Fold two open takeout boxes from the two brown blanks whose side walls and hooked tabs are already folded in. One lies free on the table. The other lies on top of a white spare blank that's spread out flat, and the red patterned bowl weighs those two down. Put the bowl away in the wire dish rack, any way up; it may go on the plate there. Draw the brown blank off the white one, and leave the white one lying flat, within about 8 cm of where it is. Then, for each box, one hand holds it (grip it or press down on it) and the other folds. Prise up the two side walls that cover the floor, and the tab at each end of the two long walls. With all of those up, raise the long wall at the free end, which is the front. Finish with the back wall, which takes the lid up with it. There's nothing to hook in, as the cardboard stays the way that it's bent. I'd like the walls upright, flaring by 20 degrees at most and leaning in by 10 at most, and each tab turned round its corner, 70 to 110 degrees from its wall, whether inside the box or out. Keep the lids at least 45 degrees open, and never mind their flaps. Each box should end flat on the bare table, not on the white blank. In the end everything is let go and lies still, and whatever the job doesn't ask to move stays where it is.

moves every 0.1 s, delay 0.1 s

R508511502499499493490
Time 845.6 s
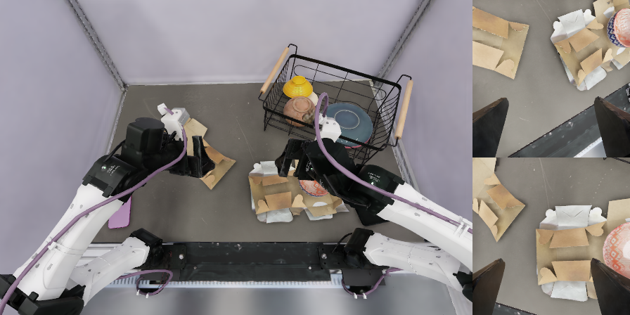C561 R530656335472556578593536508092 L466650332552562558585462464091

R516521504497498487490
R523531505496496481483
R526537505495495477489
R525539504495493475482
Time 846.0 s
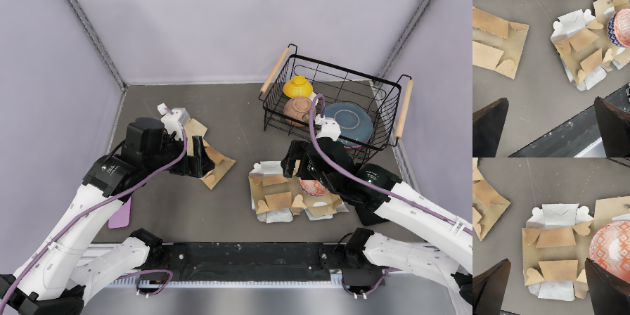C561 R534661337478560577596527507076 L466650332552562558585462464091

R524538504495493475489
R517527503497494482493
R513525504498495484489
R510521504499495485490
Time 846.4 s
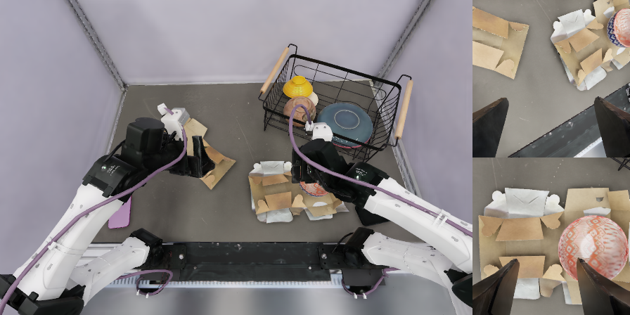C561 R541672337488568572599507511061 L466650332552562558585462464091

R509522506499496485492
R507515507500498489500
R505511508502499491490
R504507509503500492490
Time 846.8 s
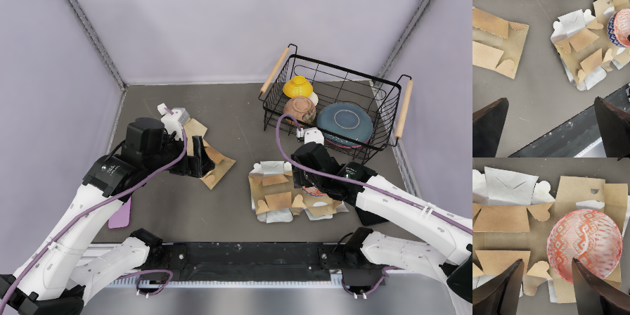C561 R542679336492573567598495517051 L466650332552562558585462464091

R504508509504501492493
R504509508503501492500
R504507508504501493500
R503506508503500493500
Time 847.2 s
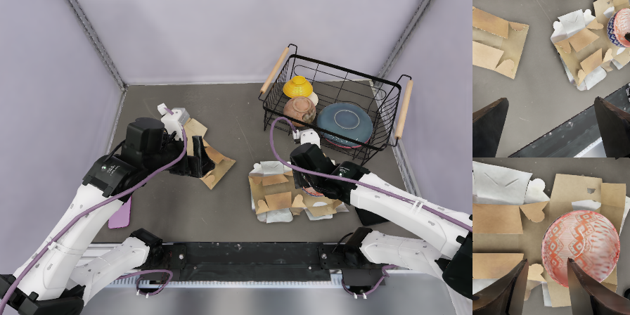C561 R543683337497575567598489517042 L466650332552562558585462464091

R502506507504500493500
R501505507503500494500
R501502506504500495500
R501499506504501497500
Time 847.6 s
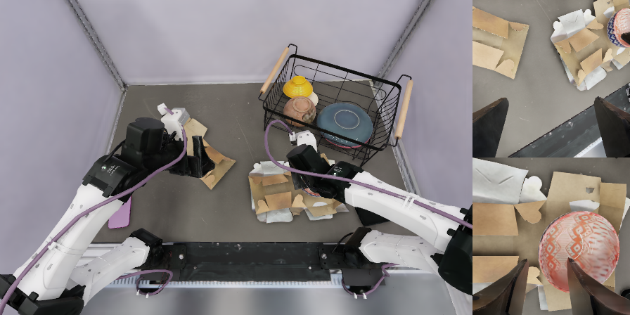C561 R543685338499575566597485518042 L466650332552562558585462464091

R501497505504501498500
R501497505504501498500
R501497504504501498500
R501497504504501498500
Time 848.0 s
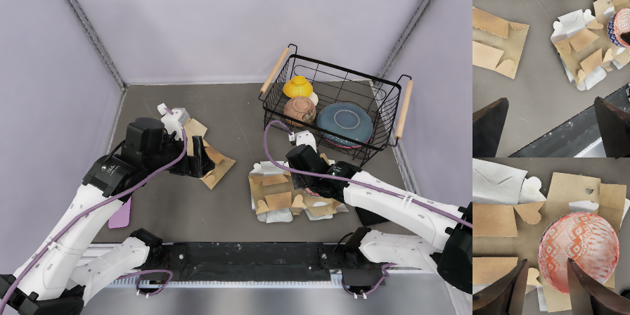C561 R543686338500575566597484518042 L466650332552562558585462464091

R501498504503501498500
R502499503
R502500502
hold
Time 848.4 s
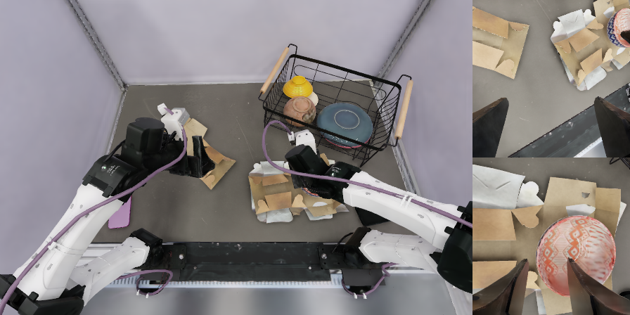C561 R544685339502573568597482517042 L466650332552562558585462464091

hold
hold
hold
R500512499
R500521500
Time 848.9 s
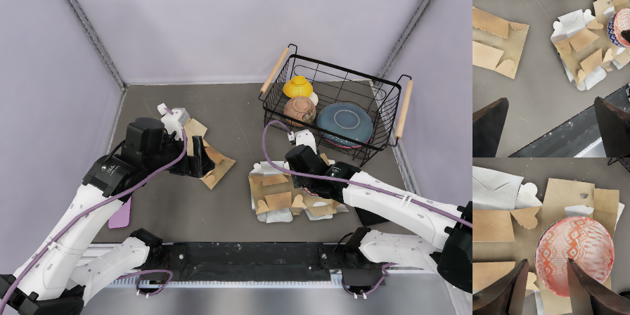C561 R544685339502573569597481517042 L466650332552562558585462464091

R500526500
R498522501
R495515504502500503500
R495511505502500503500
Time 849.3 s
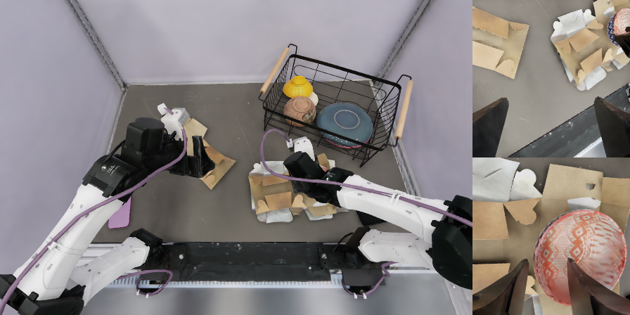C561 R545693338504574567596479518042 L466650332552562558585462464091

R495509505502500503500
R496507504
R496506503
R497506503
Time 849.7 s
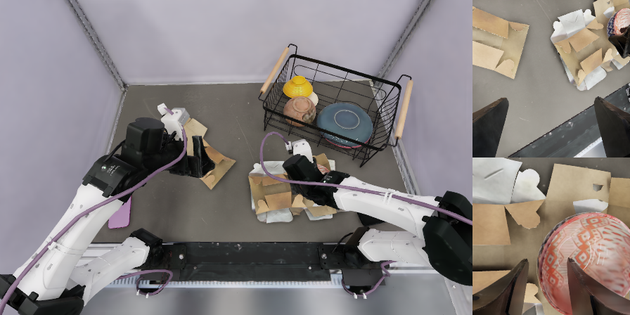C561 R544697339503573568596480517042 L466650332552562558585462464091

R498508502
R498508502
R498505502
R498501502
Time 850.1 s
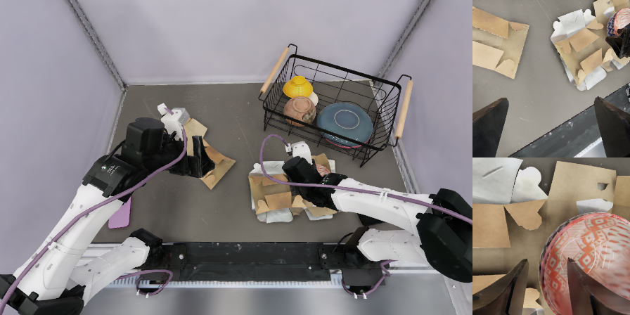C561 R544700339503573568597480517042 L466650332552562558585462464091

R498499502
R498499501
hold
hold
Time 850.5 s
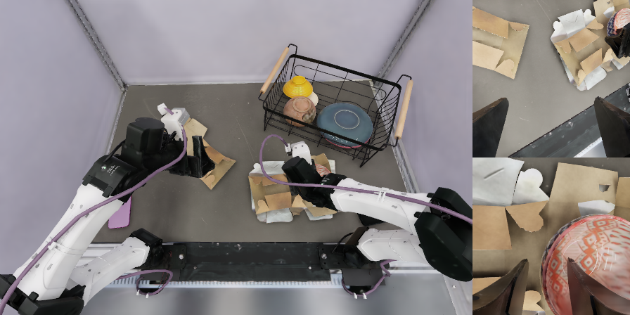C561 R544700339502573569597481517042 L466650332552562558585462464091

R500499501500500501460
R499499500500500501460
R499500500500500501471
R499499500500500500494
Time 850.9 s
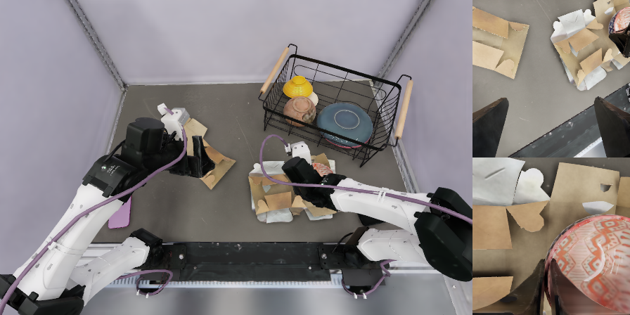C561 R544700339502573568597481517006 L466650332552562558585462464091

R499498501500500501495
R499498501500500501495
R499498501
R498498501
R498498501
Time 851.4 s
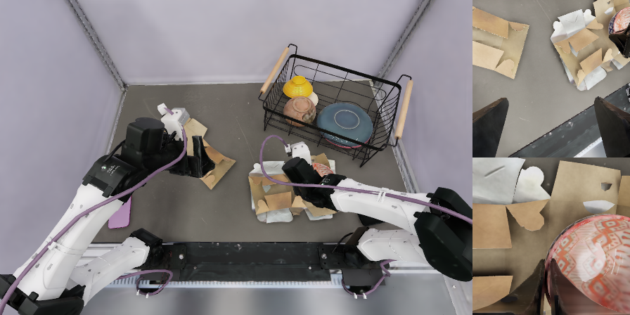C561 R544700339502573568597481518006 L466650332552562558585462464091

R499498501
R499498501
R499498501
R499498501
R499498501
R499498501
R499498501
R499498501
R499498501
R499498501
R499498501
R499498501
R499498501
R499498501
R499498501
R499498501
R499498501
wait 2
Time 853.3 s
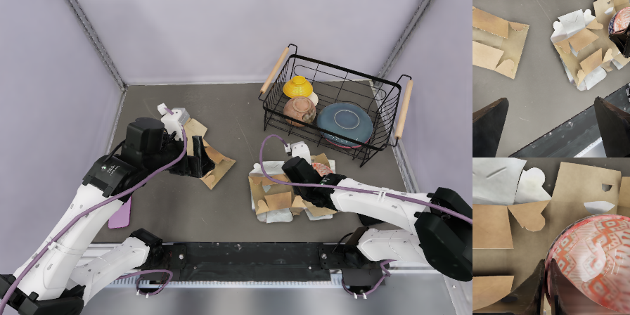C561 R543700339501573568597482518006 L466650332552562558585462464091

hold
R500492500
R500485500
R502471503
R503461505
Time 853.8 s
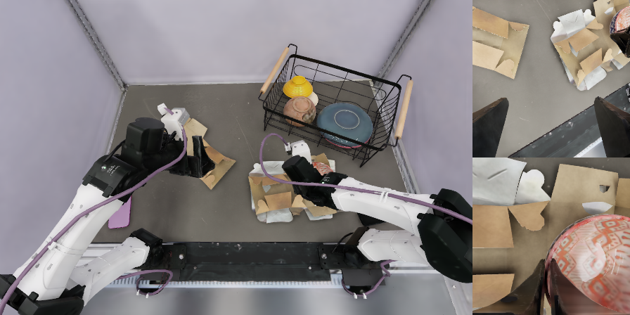C561 R543697339501573568597482518006 L466650332552562558585462464091

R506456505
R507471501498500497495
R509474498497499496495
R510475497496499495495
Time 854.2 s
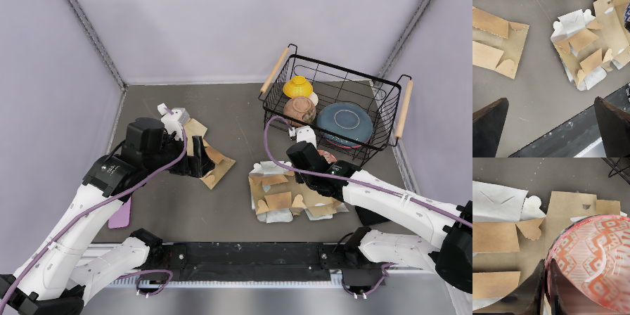C561 R542683343499570571598485515004 L466650332552562558585462464091

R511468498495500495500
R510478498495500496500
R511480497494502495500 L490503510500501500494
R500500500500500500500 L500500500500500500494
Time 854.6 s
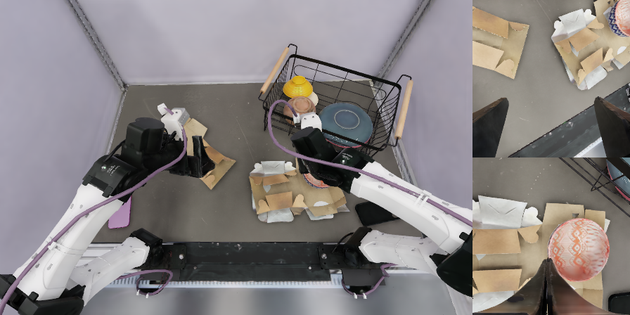C561 R543670345500569573598485514000 L466650333552562558585462465091

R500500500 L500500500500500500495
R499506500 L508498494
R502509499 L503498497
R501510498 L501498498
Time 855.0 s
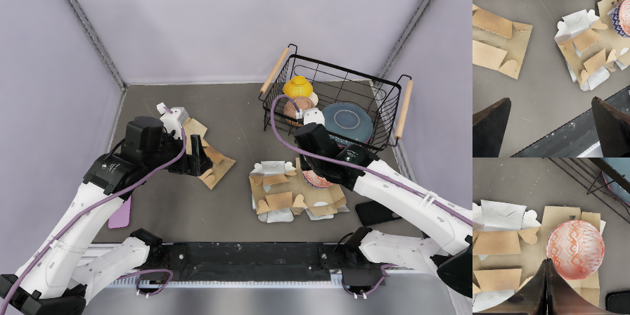C561 R543667346500568574598486513000 L465651334551563558586462465086

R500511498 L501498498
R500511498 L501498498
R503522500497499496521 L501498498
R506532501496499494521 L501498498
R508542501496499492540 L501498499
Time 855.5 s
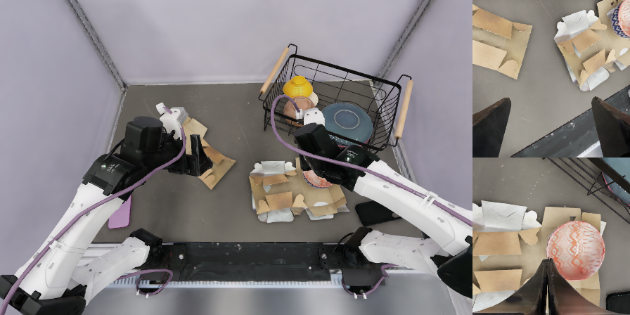C561 R544668346500568574598486513010 L465650333551562559586462465086

R509545503495498491523
R508543504496498492516
R507536505497498493500
R505531504497498494500
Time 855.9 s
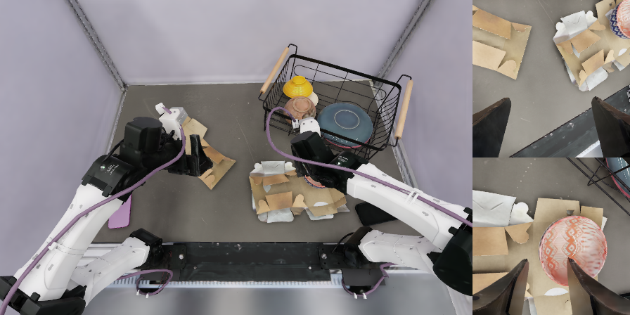C561 R546679346504570571597479515042 L465650333552562559586462465086

R502522503498498496500
R502521502498499496500
R503520500497499496500
R505522500497499496500
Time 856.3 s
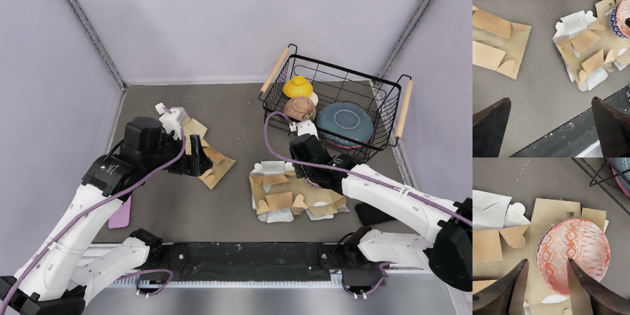C561 R547683347505570571596477516042 L465650333552562559586462465086

R506523499496499495500
R506522498496499495500
R505521498496499495500
R505521498497499496500
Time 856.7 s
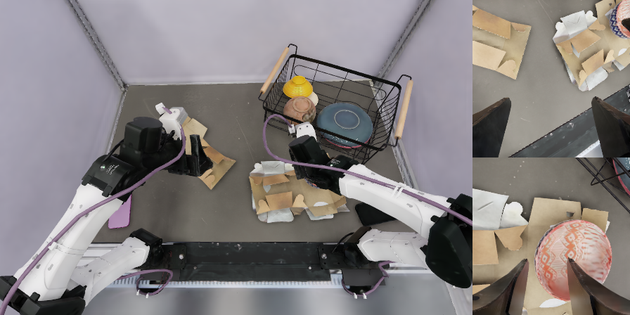C561 R547686348506571571595475517042 L465650333552562559586462465086

R505518498497500496500
R505516497497500497500
R504513498497500497500
R504512497497500497500
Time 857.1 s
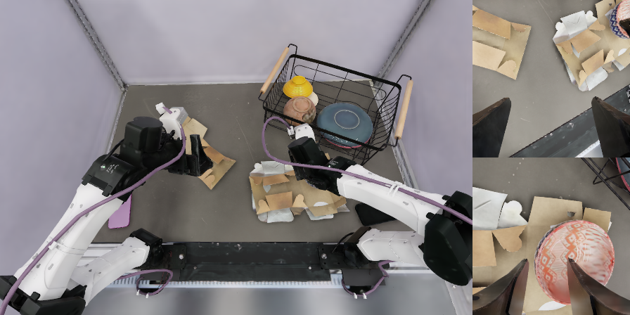C561 R548688348506571570595474517042 L466650333552562559586462465086

R504512497497500497500
R504512496497500497500
R504511496497500497500
R504508497
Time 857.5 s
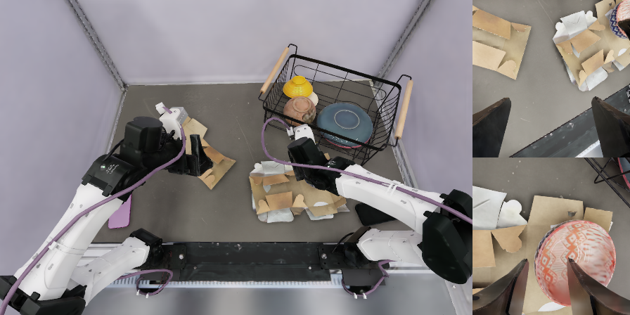C561 R548689347507572570595473518042 L466650333552562559586462465086

R502503499
hold
hold
hold
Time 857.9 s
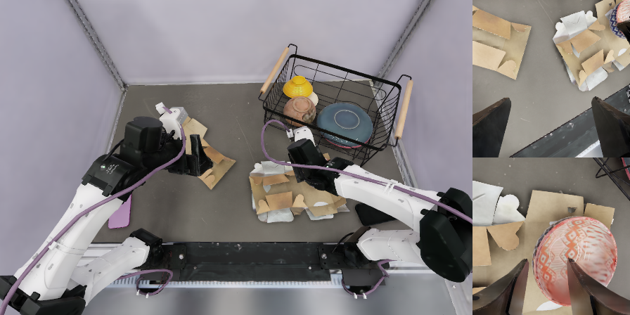C561 R549691347508572568594472518042 L466650333552562559586462465086

R500508501
R499514500501500501500
R499517500
R499515501501500501495
R496510504502500502495
